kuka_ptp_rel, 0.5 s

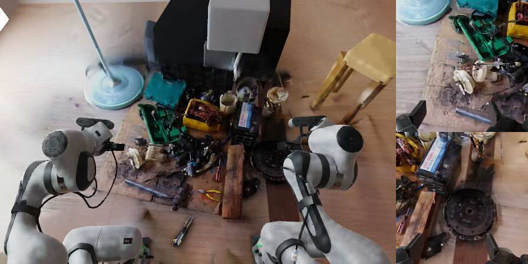R joints -4 -64 -5 -162 -1 123 -10, 341 -372 375, 45 1 -89, 4 -100 1, 88. L joints 0 -62 8 -163 3 128 11, 359 365 366, 47 -4 -88, -11 -99 -1, 88. Camera -101 10 1187, 54 0 -84, -2 -100 -1

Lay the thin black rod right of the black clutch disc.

R: PTP_REL {A1 4.99, A2 2.72, A3 3.16, A4 -2.84, A5 2.30, A6 1.71, A7 0.29}
R: GRIP(22.4)
L: PTP_REL {A1 -8.48, A2 8.13, A3 7.46, A4 -1.56, A5 -1.13, A6 7.89, A7 10.73}
L: GRIP(41.5)
